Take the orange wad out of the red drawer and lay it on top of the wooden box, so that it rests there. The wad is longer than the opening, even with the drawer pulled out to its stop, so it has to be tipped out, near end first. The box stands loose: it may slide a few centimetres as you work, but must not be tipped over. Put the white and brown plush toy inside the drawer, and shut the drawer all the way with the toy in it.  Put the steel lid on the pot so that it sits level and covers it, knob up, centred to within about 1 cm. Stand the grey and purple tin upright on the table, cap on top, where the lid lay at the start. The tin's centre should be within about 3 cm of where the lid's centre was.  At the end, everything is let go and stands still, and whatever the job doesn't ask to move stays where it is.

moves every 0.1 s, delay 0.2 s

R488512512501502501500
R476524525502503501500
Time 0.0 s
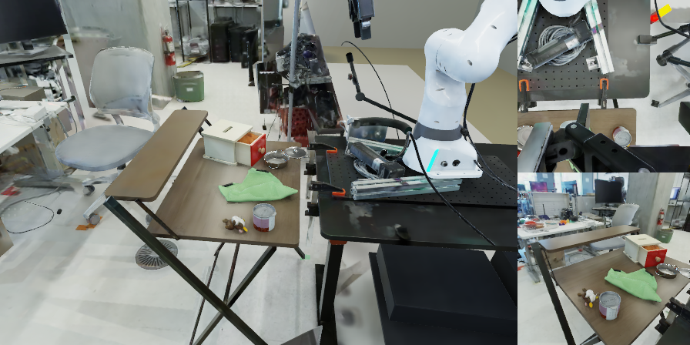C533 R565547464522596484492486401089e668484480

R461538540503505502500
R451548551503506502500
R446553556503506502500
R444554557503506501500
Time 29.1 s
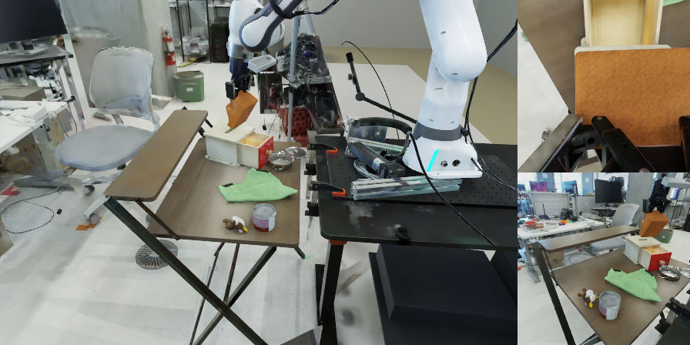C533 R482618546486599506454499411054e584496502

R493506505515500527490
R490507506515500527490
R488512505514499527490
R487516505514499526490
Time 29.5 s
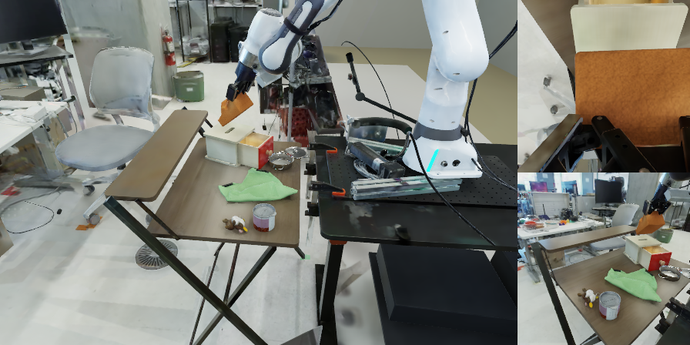C533 R477618549458588521454499411054e584496500

R490527504510499517490
R492534504505500509490
R495526503502500504490
R494513504
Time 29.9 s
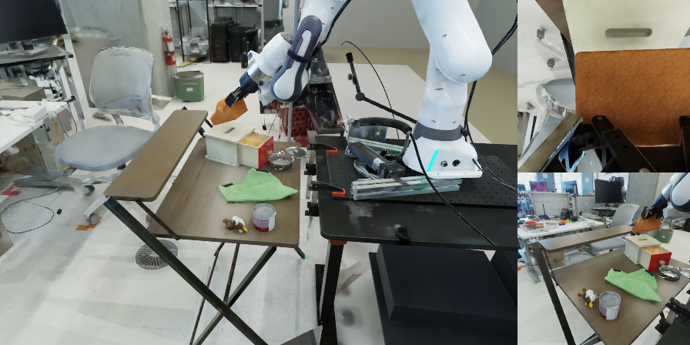C533 R473623551438572531455500411054e576503499

R496503504501501502514
R498499503500501502508
R501499502500501501508
R502500501
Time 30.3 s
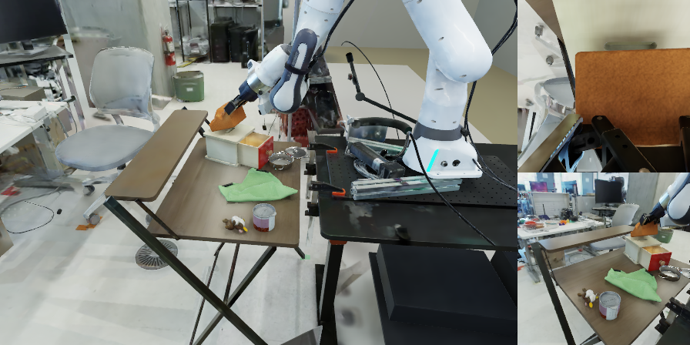C533 R471628551437571532456500410056e572508500

R503501501
R503501501
R503501501
R503501500
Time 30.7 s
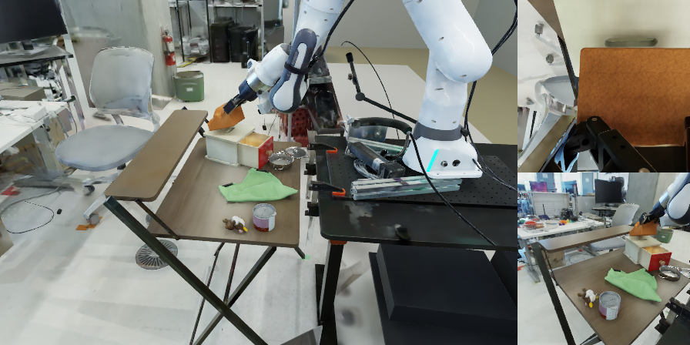C533 R471627552436570532455500411061e572508500

R502501500
R502501499
hold
R506505496
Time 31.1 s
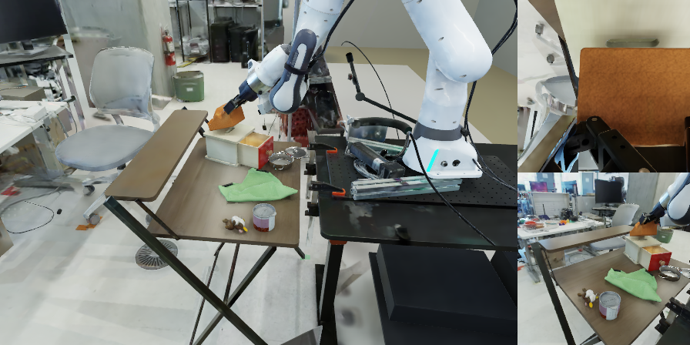C533 R471628552436570532455500411061e572508500

R511510494
R515514491
R516517490
R512513491500500500527
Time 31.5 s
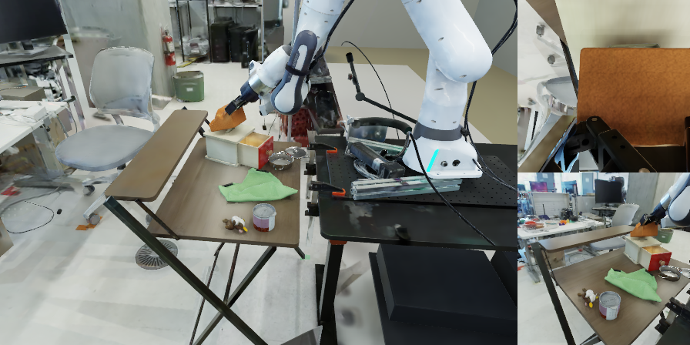C533 R473629552436570532454500411061e571509500

R507509492500500499527
R502505494500499499524
R499501495500499500515
R498499496500499500506
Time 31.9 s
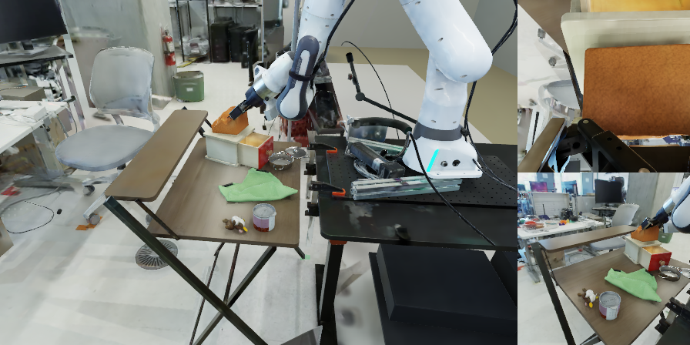C533 R477633550436570533454500411078e571510500

R499500496
R499500496
R499500497
R500500498
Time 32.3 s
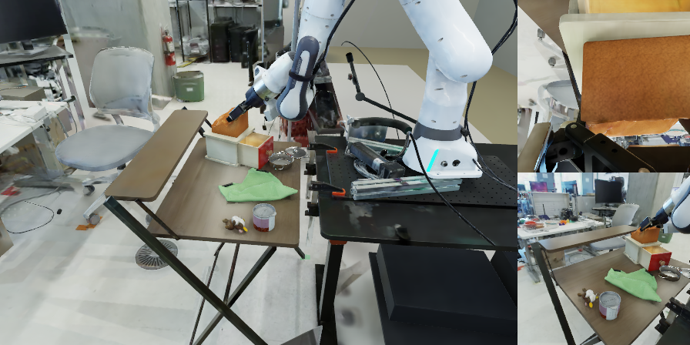C533 R476633550436570532454500411089e570510500

hold
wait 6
R513490494499500497500
R525480487497500494500
R539470475495500489478
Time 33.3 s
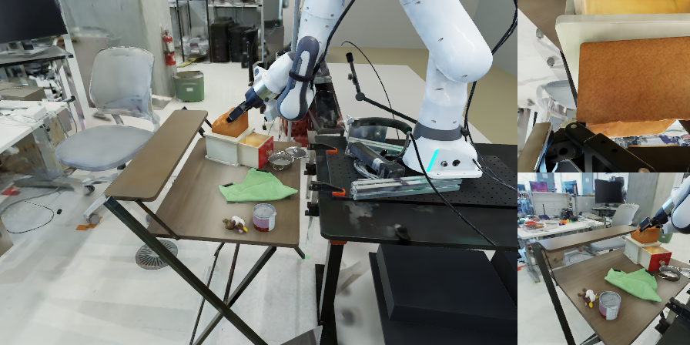C533 R476633549436570532455500411088e571509499

R549462464493500485478
R542472445493496483481
R533486429494492482491
R522503419495489482500
